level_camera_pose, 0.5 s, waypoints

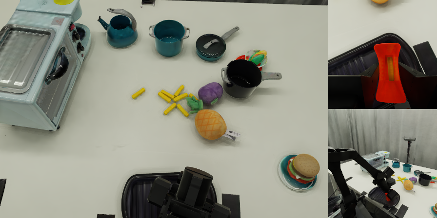R 66 708 137, 19 88 44, 91 1 -41, 31. Camera 769, 0 87 49, 100 0 0
R517677284519588544591501459031

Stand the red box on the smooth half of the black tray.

R517681284519588544591501459056
